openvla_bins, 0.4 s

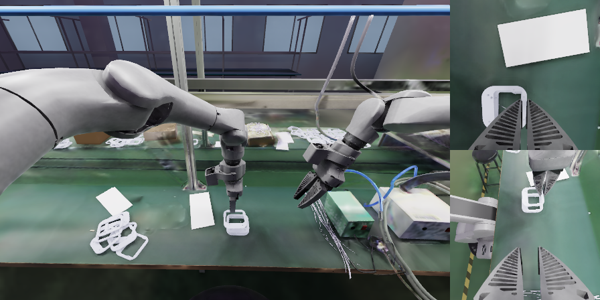R 259 174 627, -41 79 46, -1 -50 87, 32. L 30 241 738, 2 85 53, -2 -53 85, 8. Base. Camera 627, 0 -86 -51

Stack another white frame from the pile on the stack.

128 128 128 128 128 128 70 133 134 133 128 132 130 0 128 128 128
